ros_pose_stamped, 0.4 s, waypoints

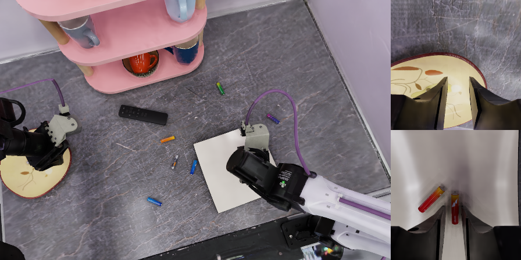R 212 -159 26, 52 -5 -85, -11 -99 -1, 20. L 372 344 60, 5 -30 -95, -93 -37 7, 28. Camera 155 13 746, 27 -8 -96, -26 -97 1
right_pose: {position: {x: 0.2116, y: -0.1590, z: 0.0263}, orientation: {x: 0.961, y: -0.056, z: 0.269, w: 0.012}}
right_gripper: {position: 0.0205}
left_pose: {position: {x: 0.3717, y: 0.3441, z: 0.0601}, orientation: {x: 0.821, y: -0.551, z: 0.106, w: 0.111}}
left_gripper: {position: 0.0282}

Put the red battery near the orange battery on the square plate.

right_pose: {position: {x: 0.2117, y: -0.1607, z: 0.0272}, orientation: {x: 0.961, y: -0.060, z: 0.269, w: 0.017}}
right_gripper: {position: 0.0204}
left_pose: {position: {x: 0.3287, y: 0.1831, z: 0.0689}, orientation: {x: 0.889, y: -0.440, z: 0.116, w: 0.056}}
left_gripper: {position: 0.0297}
